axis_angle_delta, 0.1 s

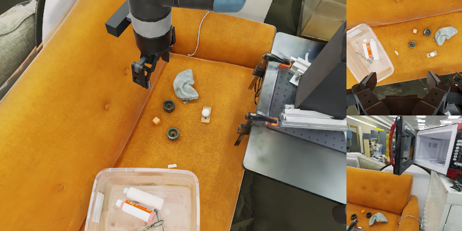R 483 243 585, 0 1 -100, -17 -99 -1, 85. Camera 317 577 1102, 15 -41 -90, -94 -34 0

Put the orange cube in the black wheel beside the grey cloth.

position: -3.7 5.9 -8.4; rotation: -0.02 0.01 1.00 6.8
